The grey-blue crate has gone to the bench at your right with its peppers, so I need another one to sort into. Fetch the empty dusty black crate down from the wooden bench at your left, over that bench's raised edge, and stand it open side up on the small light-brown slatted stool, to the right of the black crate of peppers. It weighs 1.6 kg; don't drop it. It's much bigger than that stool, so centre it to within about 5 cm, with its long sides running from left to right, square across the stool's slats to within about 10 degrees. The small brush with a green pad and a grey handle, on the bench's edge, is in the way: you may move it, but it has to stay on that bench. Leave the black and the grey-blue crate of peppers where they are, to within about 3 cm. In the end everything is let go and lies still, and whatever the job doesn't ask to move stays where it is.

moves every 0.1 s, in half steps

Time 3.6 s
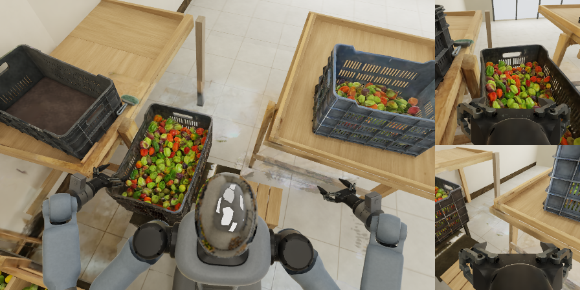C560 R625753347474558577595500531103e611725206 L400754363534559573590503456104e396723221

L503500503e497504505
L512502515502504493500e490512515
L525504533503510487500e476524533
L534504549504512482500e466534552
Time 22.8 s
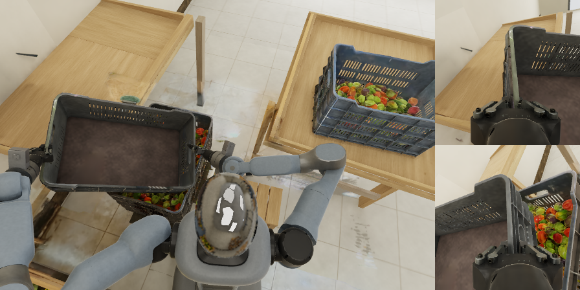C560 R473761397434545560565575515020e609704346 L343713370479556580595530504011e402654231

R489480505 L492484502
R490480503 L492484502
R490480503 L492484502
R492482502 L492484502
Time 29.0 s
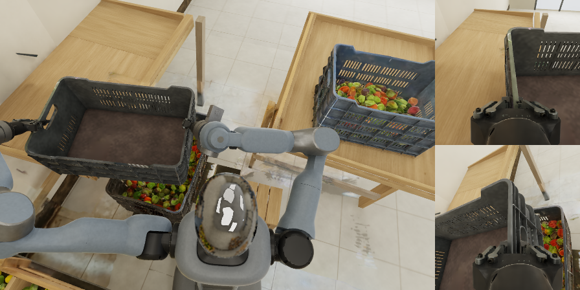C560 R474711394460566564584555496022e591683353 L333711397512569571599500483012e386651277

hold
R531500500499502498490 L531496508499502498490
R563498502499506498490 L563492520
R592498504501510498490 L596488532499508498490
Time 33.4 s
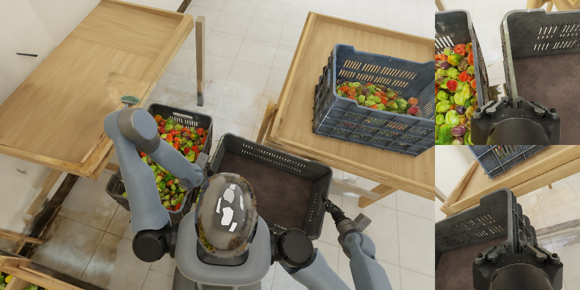C560 R635793343494557582584548472020e618704207 L497796381522584549588504453014e441651350

R496592518501498504490e537552536 L496598468500492508490
R496574518 L499580471500494508490
R494560516501498504490 L499568473500496508490e508590544
R490532511 L502536485e484560525
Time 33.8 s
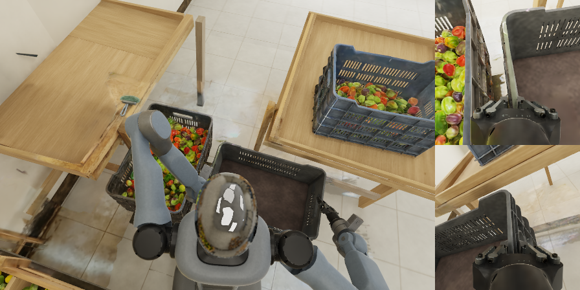C560 R636807346493557582584548473020e623711213 L496810377515584552590511457016e447668360

R489508505 L504514491
R486498502 L504500499
R486498502
R486498502 L503498497
R486498502 L503498497
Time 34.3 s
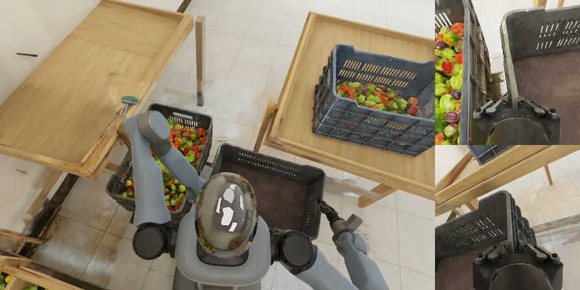C560 R637808347493557582584548473020e624712214 L496812376514585551590511457016e446671361

R486498502 L503500497
R488498501 L503500497
R488498501 L503500497
R488498501 L503500497
R488498501 L503500497
R488498501 L503500497
R488498501 L503500497
R488498501 L503500497
R488498501 L503500497
R488498501 L503500497
R488498501 L503500497
R488510503 L503510497
R486520504 L501522496
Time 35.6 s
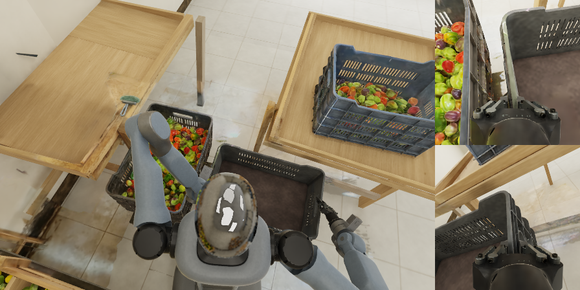C560 R636810347493557582583549473020e624713214 L495813376514585551590511458016e445672362

R487524506 L503526495e470546510
R489522507 L505524497e455552510
R493518512 L508522498
R495516514 L511518503
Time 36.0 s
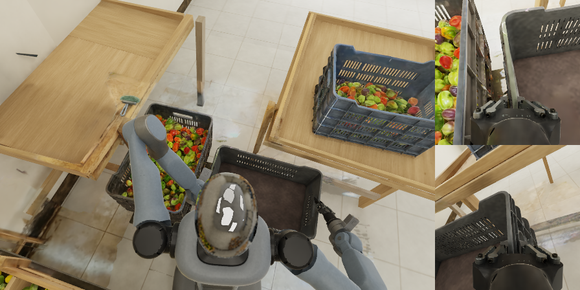C560 R635814348493557582583549474021e626715217 L494818376513585551590511458016e440680363

R496514516 L512514507e476530502
R497516511 L514514505e469534502
R493510506 L512512497
R491506498 L510508489
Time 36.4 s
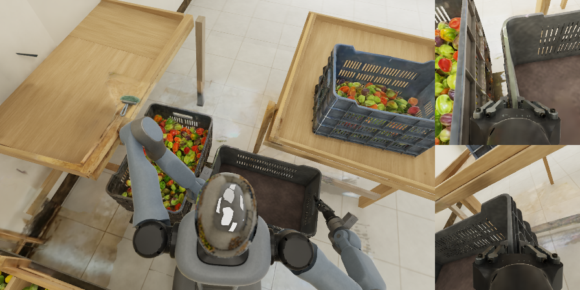C560 R636815351493556583583549474021e628717219 L495820379514584552590511458017e436684364

R491506496 L508506485
R491506496 L508506485
R491506496 L507504486
R491504496 L507504486
R491504498 L508504485
R491504498 L508504485
R491504498 L508504485
R491504498 L508504485
R491504498 L508504485
R491504498 L508504485
R491504498 L508504485
R491504498499498502531 L508504485498504499526
R491504498499498502531 L508504485498504499526
R495506495498498501526 L505504486498502499521
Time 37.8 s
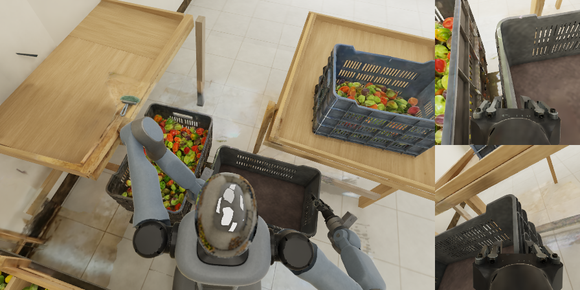C560 R634814352490555583583551476046e628717219 L498820377516584551589509456039e437685364

R506512490498502499508 L491504496499498502505
R511514489 L490504501
R510512489 L492502502
R508508492 L495502503
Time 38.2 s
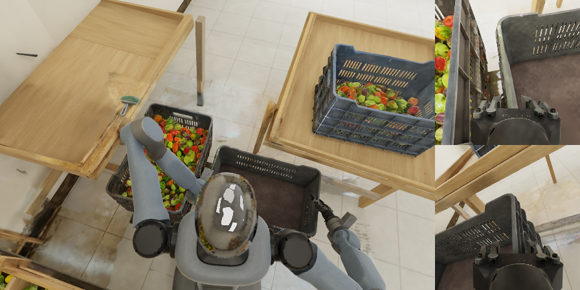C560 R634815351491555583583550475050e628716219 L497820377515585551590510457041e436684364

R505504495 L496502501
R504478484 L498474501
R505452472 L500448500
R501428465 L507422502
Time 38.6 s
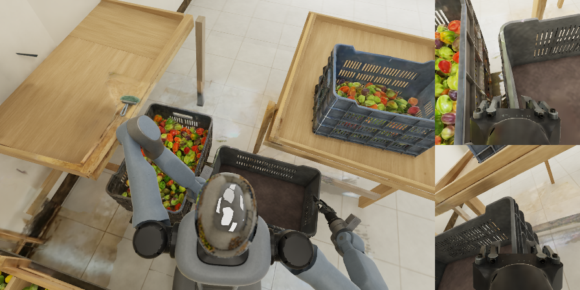C560 R636809347492556582583550474050e624712214 L496814377514585551590511457041e434679362

R499416459 L508412498
R500416461 L510412499e462438465
R499422465 L508420498e463444464
R499436471 L506434498
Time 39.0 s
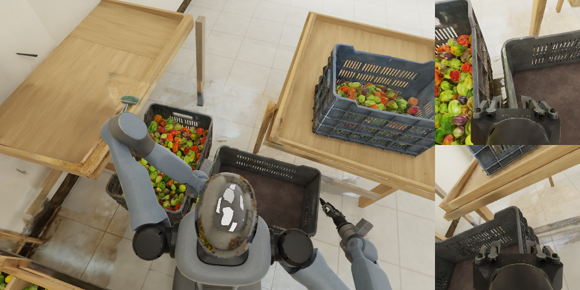C560 R636794339492556582583550474050e616703205 L497797377514585551590510457041e428667355

R500446475 L506442500
R499468488 L504468501
R498488499 L504488501
R494496502
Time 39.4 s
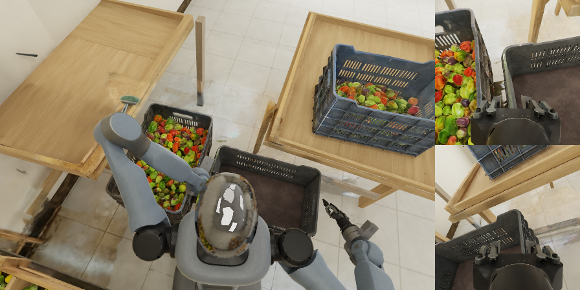C560 R637788336492556582583550474050e612700202 L498792377515585551590510457041e426663352

R496498501
hold
hold
hold
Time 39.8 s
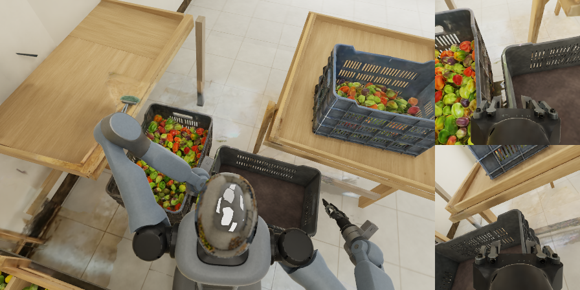C560 R636788336492556582583550475050e612700202 L498792377515585551590510457041e426663352

hold
hold
hold
hold
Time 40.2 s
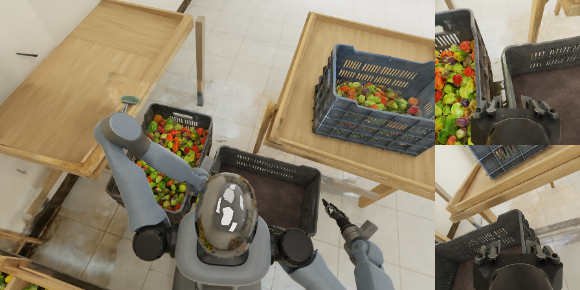C560 R636788336492556582583550475050e612700202 L498792377515585551590510457041e426663352

hold
hold
hold
hold
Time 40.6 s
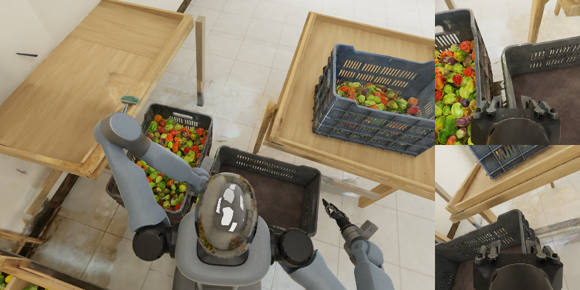C560 R636788336492556583583550475050e612700202 L498792377515585551590510457041e426663352

done
